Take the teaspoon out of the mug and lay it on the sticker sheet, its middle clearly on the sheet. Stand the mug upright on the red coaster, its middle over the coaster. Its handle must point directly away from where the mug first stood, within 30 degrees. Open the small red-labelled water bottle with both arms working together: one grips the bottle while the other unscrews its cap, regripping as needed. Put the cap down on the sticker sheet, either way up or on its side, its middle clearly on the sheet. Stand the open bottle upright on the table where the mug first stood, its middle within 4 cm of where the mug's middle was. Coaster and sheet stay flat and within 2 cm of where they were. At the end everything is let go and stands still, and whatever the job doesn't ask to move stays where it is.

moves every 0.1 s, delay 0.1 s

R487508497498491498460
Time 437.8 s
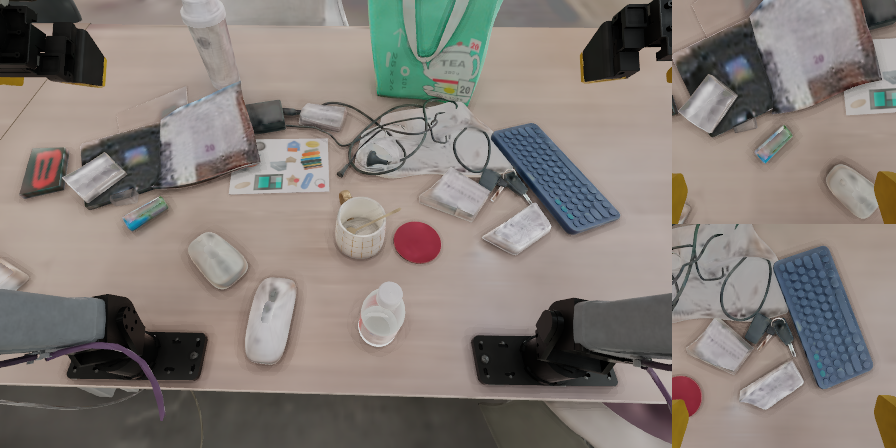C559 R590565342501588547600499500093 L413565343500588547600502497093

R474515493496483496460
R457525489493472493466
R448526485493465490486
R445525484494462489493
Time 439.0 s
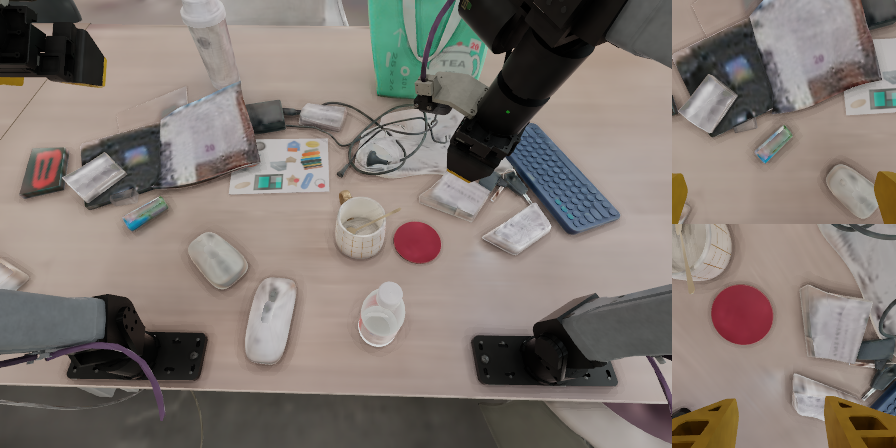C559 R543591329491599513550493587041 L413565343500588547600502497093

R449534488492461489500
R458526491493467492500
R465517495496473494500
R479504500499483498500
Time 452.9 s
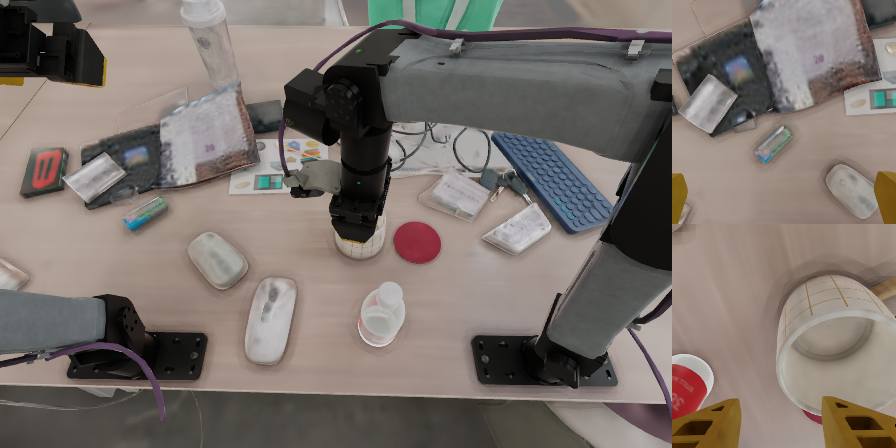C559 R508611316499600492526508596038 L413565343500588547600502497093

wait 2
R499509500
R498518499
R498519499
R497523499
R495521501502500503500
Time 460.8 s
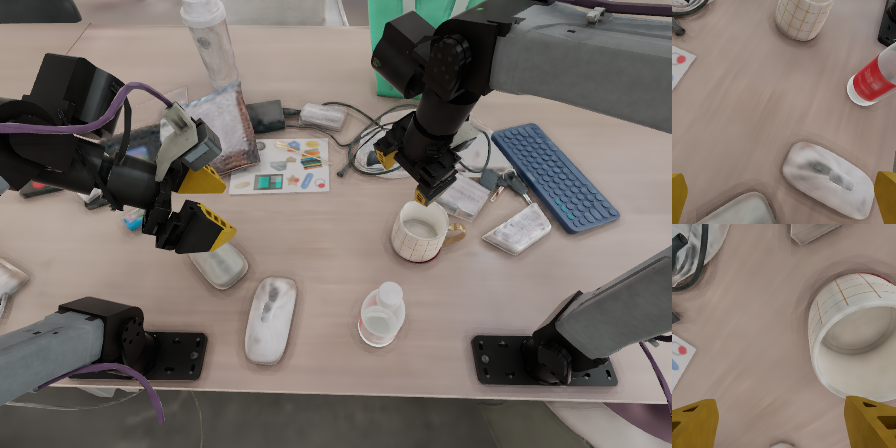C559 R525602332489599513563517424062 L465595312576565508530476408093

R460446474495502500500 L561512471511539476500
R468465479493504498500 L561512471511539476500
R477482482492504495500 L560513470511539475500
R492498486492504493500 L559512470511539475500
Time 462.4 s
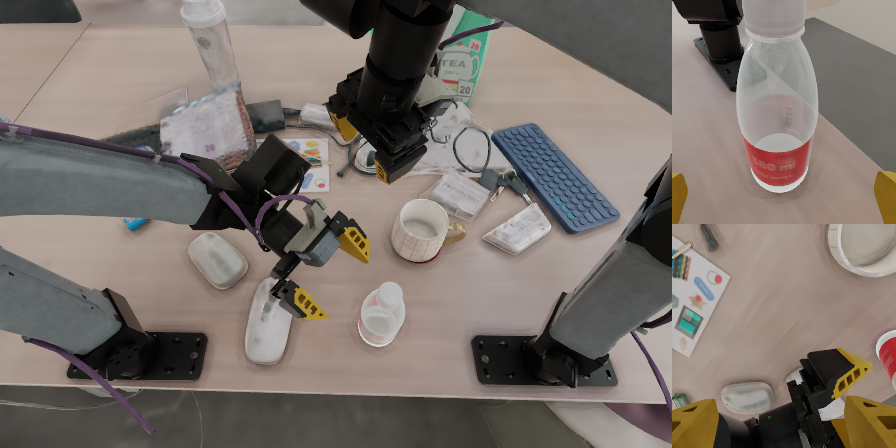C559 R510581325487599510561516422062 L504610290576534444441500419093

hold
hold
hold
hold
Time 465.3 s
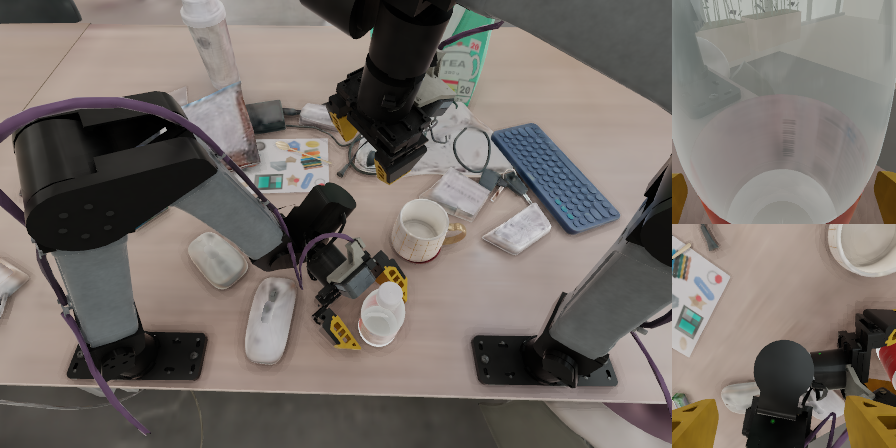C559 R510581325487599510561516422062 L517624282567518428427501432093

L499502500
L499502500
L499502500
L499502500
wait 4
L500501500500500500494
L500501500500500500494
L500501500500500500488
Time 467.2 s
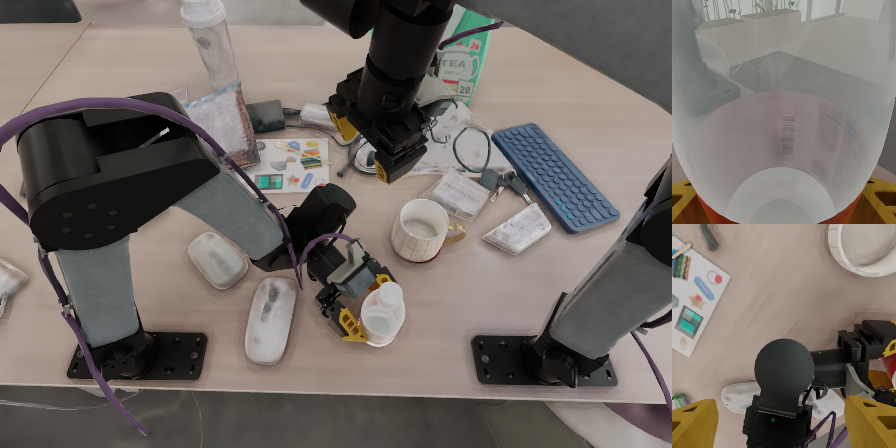C559 R510581325487599510561516422062 L517625281567518428427500431059

L500500500500500500494
L500500500500500500494
L499488504500498500494
L499477508500497500504
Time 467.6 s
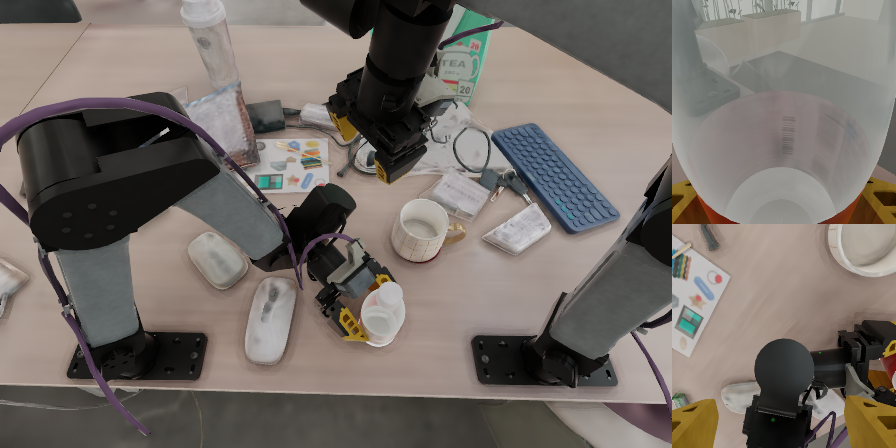C559 R510581325487599510561516422062 L517625281567518428427500431058

L496477525500490500500
L495478541501483500500
L493485556500477500500
L494488561501475499500
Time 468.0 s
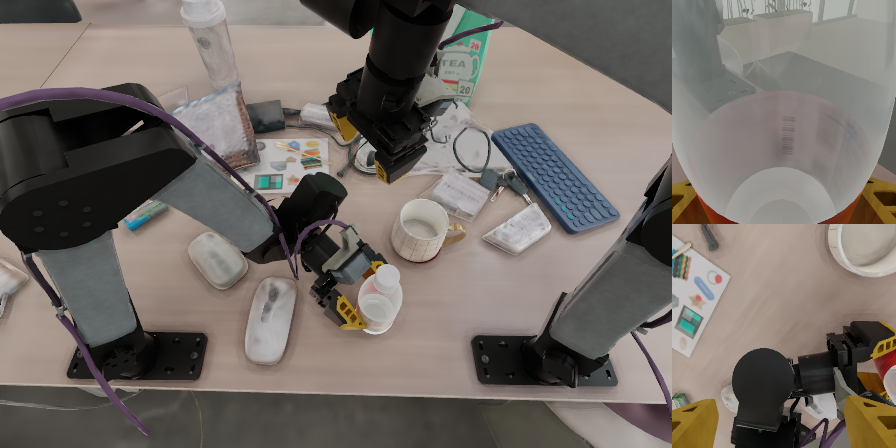C559 R510581325487599510561516422062 L515622288573518434434497425058

L496487561503476497500
L497487561504476496500
L497491561504476497500
L496497561503475497500
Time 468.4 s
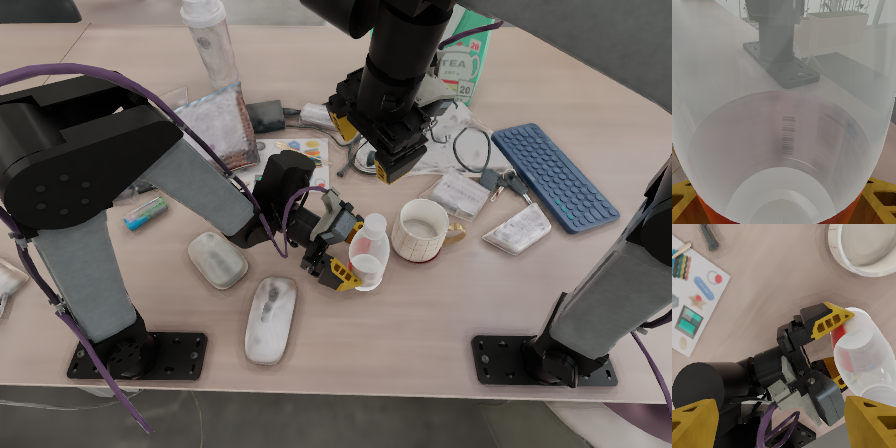C559 R510581325487599510561516422062 L513621306587519454454497411058

L496501552502478498500
L497502544502481498500
L499496529503488498500
L501493520504492497500
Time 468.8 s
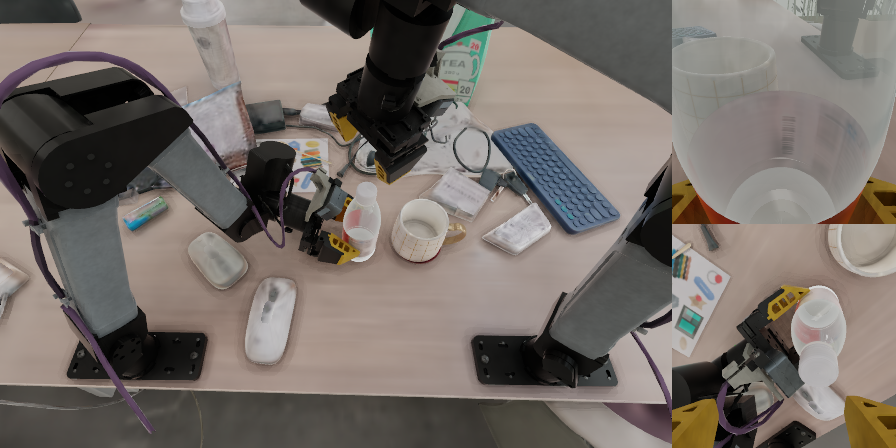C559 R510581325487599510561516422062 L511624319594520472472496404058

L501491513504495497500
L501492512504496497500
L500493511503496498500
L500493510503496498500
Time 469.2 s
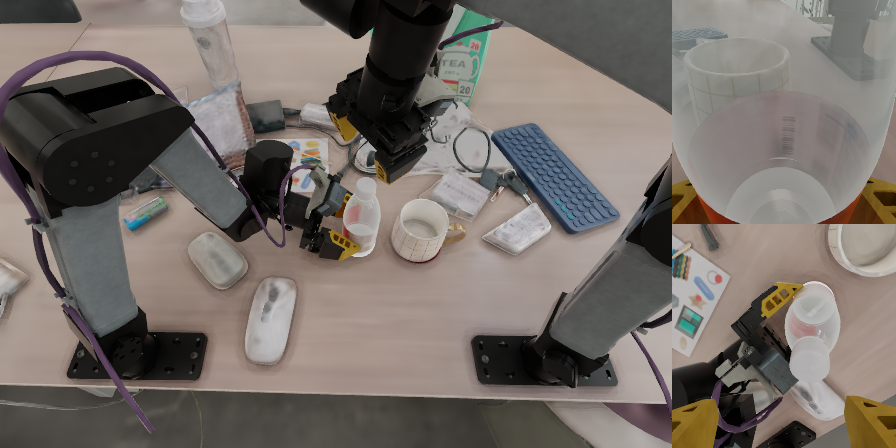C559 R510581325487599510561516422062 L511623321595519474474497403058

L500494509503497498500
L501495506502498498500
L501496504
L501497502
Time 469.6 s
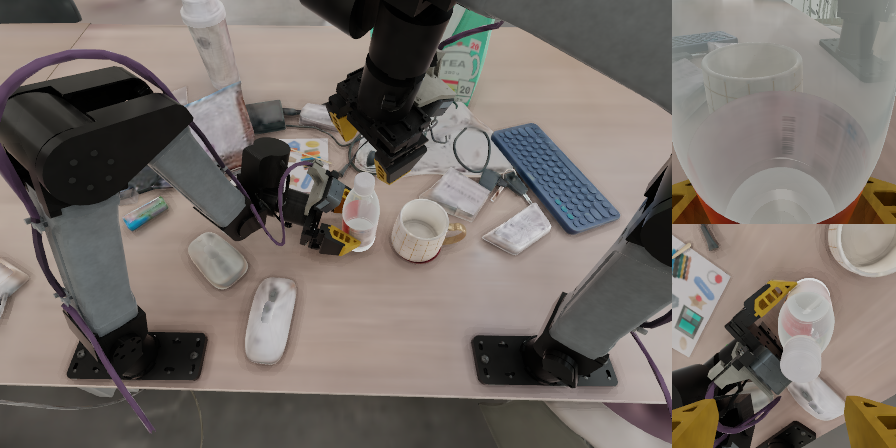C559 R510581325487599510561516422062 L511622323596518477477499403058

hold
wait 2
R499509498497500497500 L500504500
R498517497494499493500 L500509500
R498526496492499491500 L500509500
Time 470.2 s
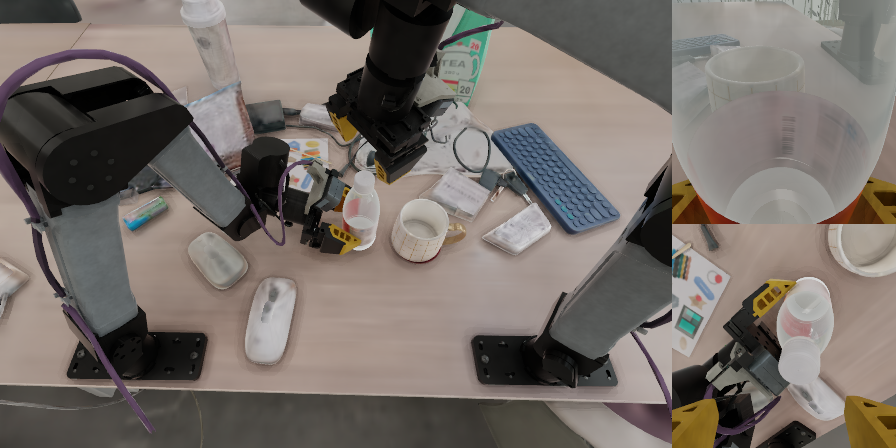C559 R509581325487599510561516422062 L511622323596518478477500403058

R498532496491499488500 L500508500
R501530495492499489500 L500503500
R504527494493499490500
R507525494494500492500
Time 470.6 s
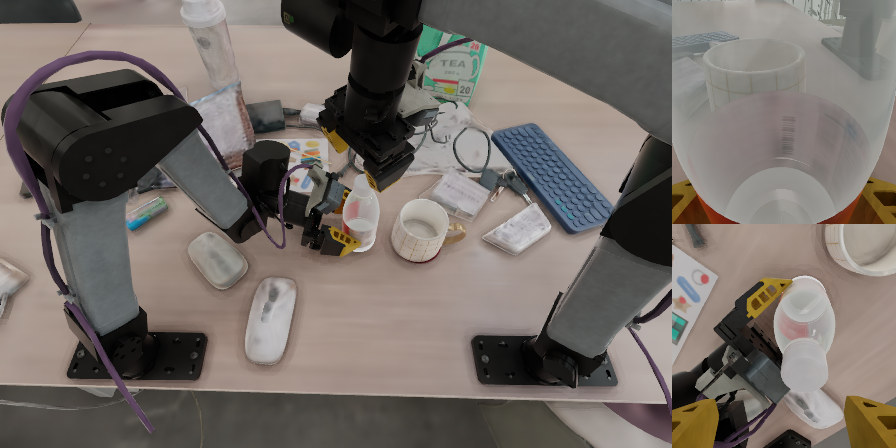C559 R507586325492600506563510423062 L511624323596518478477500403058

R507526494494500492500 L500502500
R506523495494500493500 L500502500
R503520497496500495500
R502521497496500495500
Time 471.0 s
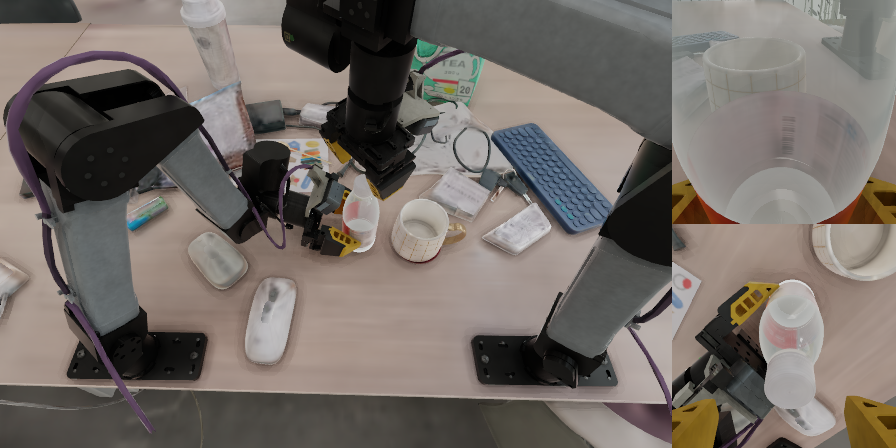C559 R509590323496600503563505423062 L511624323596518478477500403058

R503523497496500495500
R503522497496500495500
R503519498496500496500
R502515498497500496500
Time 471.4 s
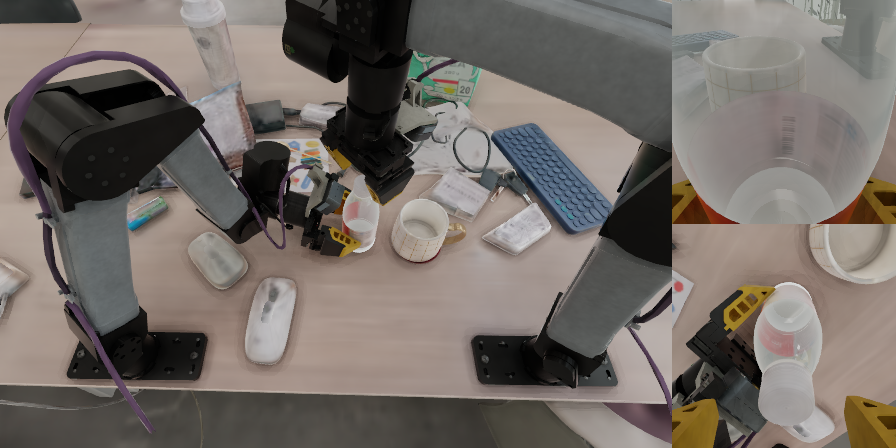C559 R509593323497600502563503423062 L511624323596518478477500403058

R502513498497500496500
R503513498497500496500
R503513497497500496500
R503513497497500496500
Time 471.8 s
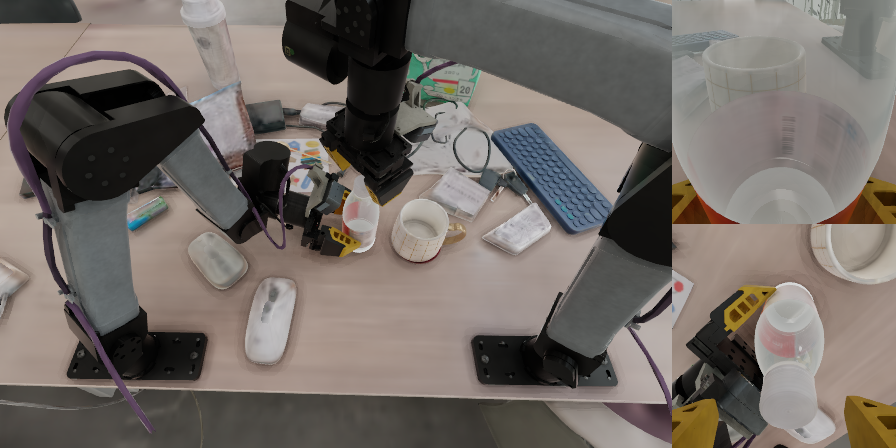C559 R509593323497600502563503423062 L511624323596518478477500403058

R503511498497500496500
R501509499498500497500
R501506499
R501503499
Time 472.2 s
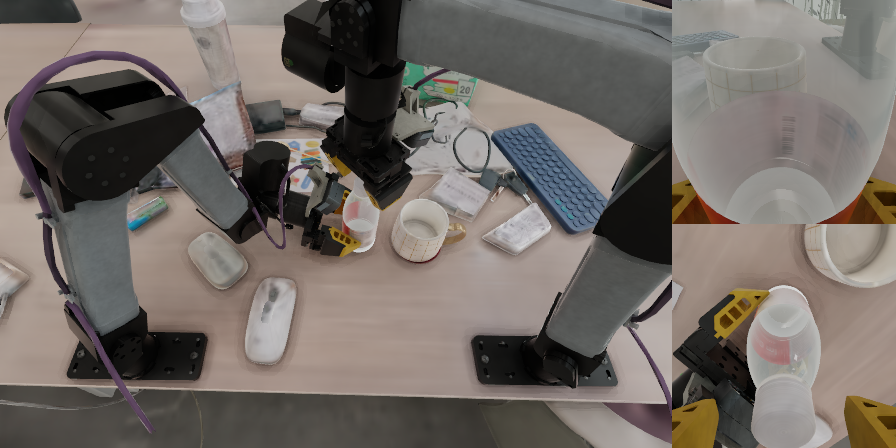C559 R509596323500600500563500423062 L511624323596518478477500403058

hold
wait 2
R500500500500500500494
R500500500500500500494
R501500500500500500488
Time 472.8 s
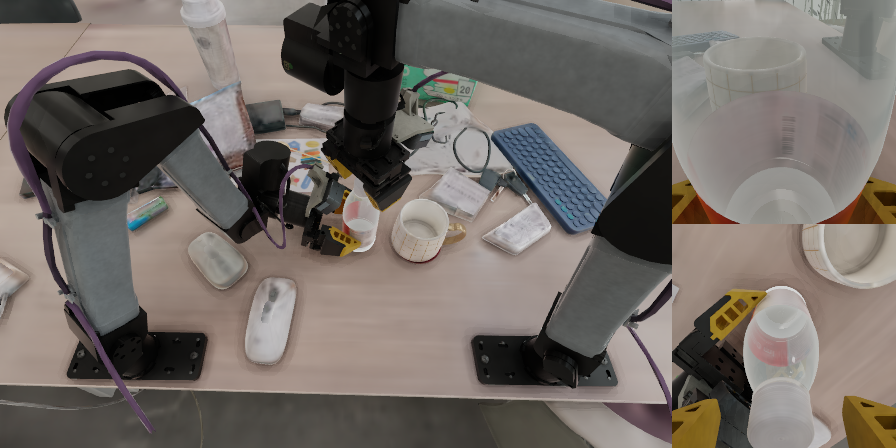C559 R509596323501600500564499423058 L512624323596518478477500403058

R500500500500500500488
R500500500500500500488
R500499500500500500488
R500499500500500500488
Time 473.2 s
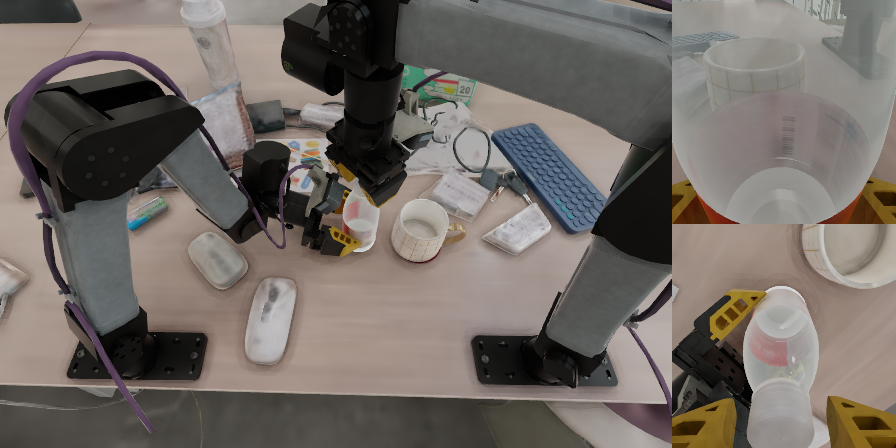C559 R509596323501600500564499423041 L512624323596518478477500403058

R500499500500500500488
R500499500500500500488
R500499500500500500488
R500500500500500500488
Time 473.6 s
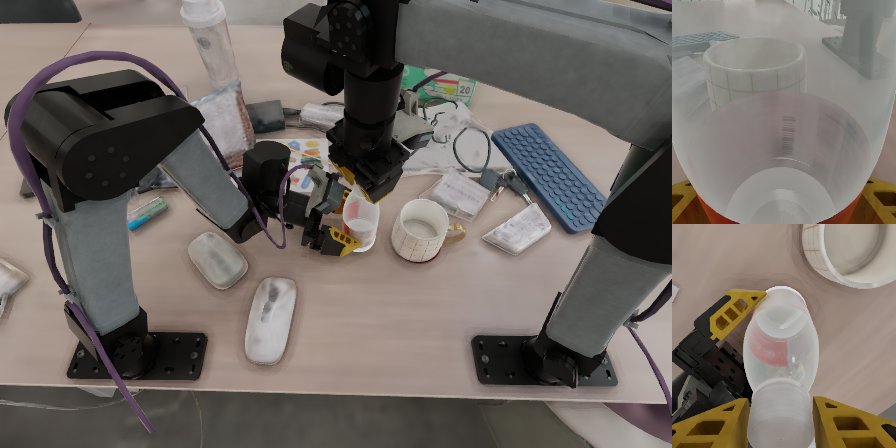C559 R509596323501600500564499423028 L512624323596518478477500403058

R500500500500500500494
R500499500500500500494
R500499500500489500494
R500499500500477500504
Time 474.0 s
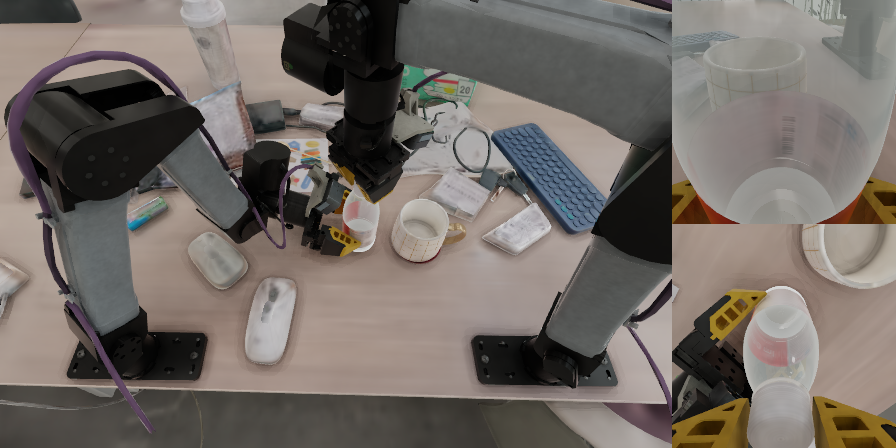C559 R509596323501600500564499423028 L512624323596518478477500403058

R500499500500460500500
R500499500500447500500
R500498500500439500500
R500498500500435500500
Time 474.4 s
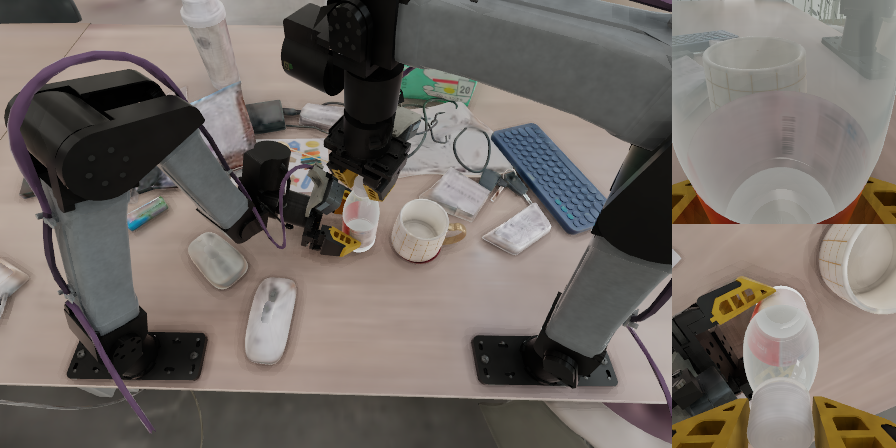C559 R510596323501600500586499450028 L512624323596518477477500403058

R500497500500434500500
R500496500500433500500
R500495500500432500500
R500493500500432500500
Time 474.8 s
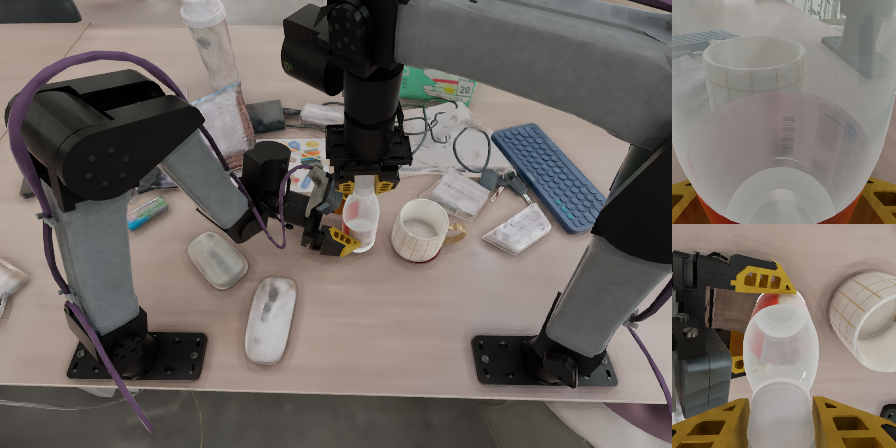C559 R510597323501600500600499510028 L511624323596518477477499403058

R500491500500439500500
R500490500500445500500
R500483500502462502500
R500476501504477504500
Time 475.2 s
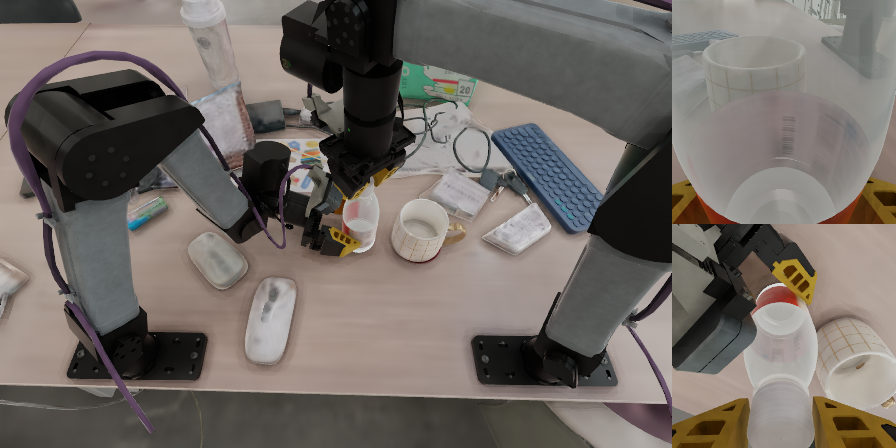C559 R510596323502600500579499562028 L511624323596518477477499403058

R497473505506488507500
R494472509508494509500
R490476515510497511500
R487478521511499513500
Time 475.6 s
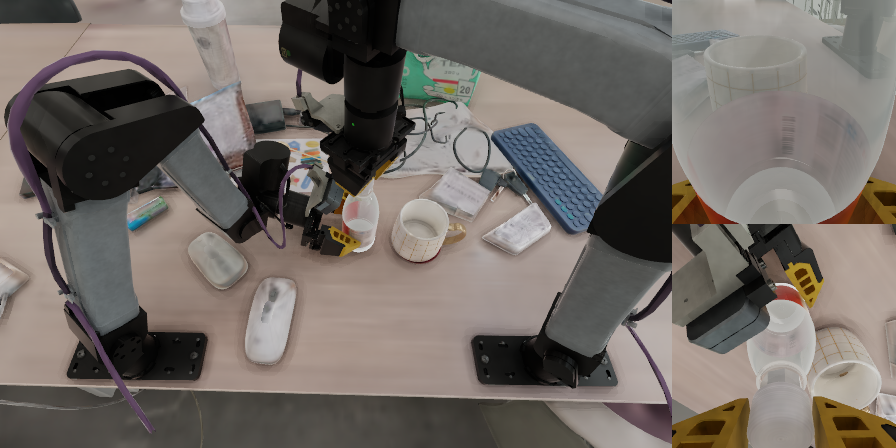C559 R510593323500600501569499572028 L511624323596518478477499403058

R489480519510499512500
R489480517510500511500
R489480516509500511500
R489480516509501511500
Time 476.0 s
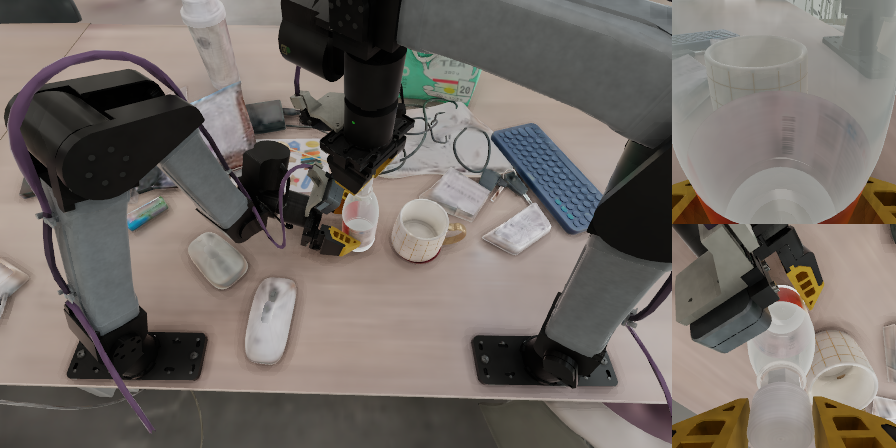C559 R509592324500600501568499574028 L511624323596518478478499403058

R489480516509501511500
R489481516509501511500
R492483514508501510500
R497487507505501506500
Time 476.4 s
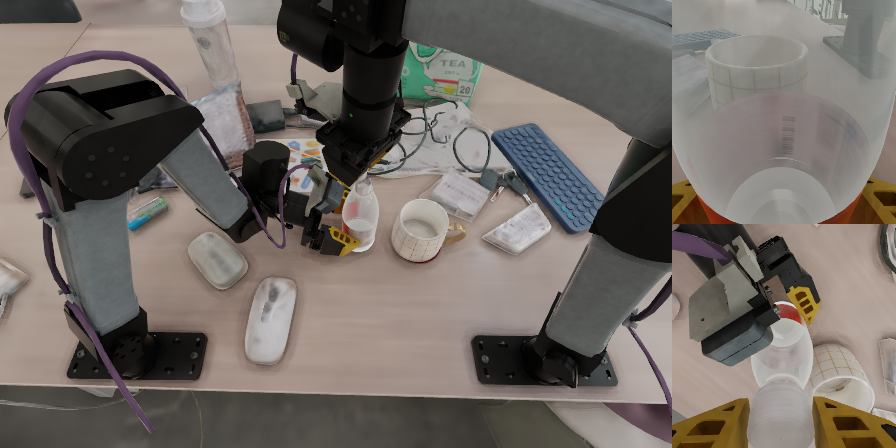C559 R507590327494600506568500574028 L511624323596518478478499403058

R500492502502500502500
R501497499
R502501498
R503503497
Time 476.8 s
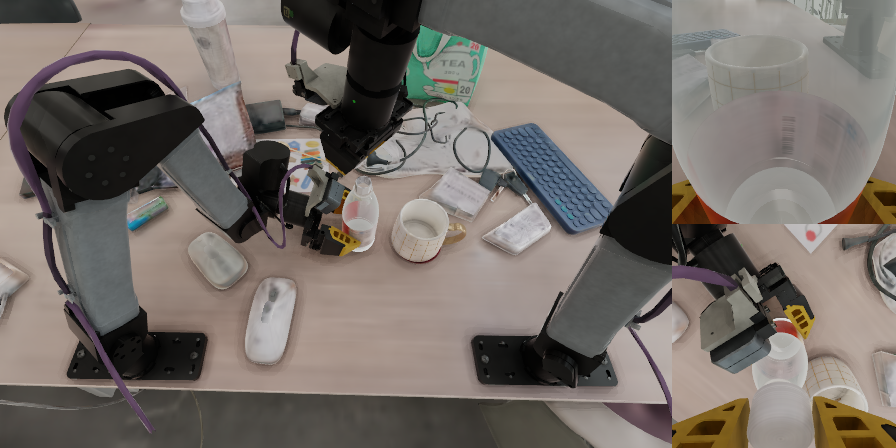C559 R506587328488599511568500573028 L511624323596518478478499403058

R503504497
R503503497
R503503497
R502503498
R501503498
R501503498
R501503498
R501503498
R501503499
R502503499
R501503499
R501502499
R500502499
